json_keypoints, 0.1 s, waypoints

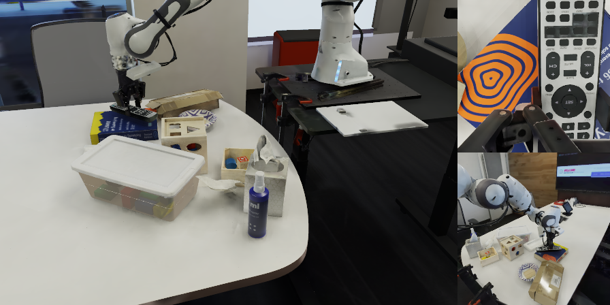R 718 -124 86, -6 8 -99, 76 65 0, 49. Camera 746 1370 786, -22 -83 -52, -97 25 1
{"arm": {"points": [725.6, -134.0, 205.4, 691.7, -147.0, 85.8, 744.2, -101.6, 86.1]}}

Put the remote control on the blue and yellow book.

{"arm": {"points": [733.5, -135.0, 183.7, 715.9, -138.5, 64.1, 738.3, -119.1, 63.9]}}
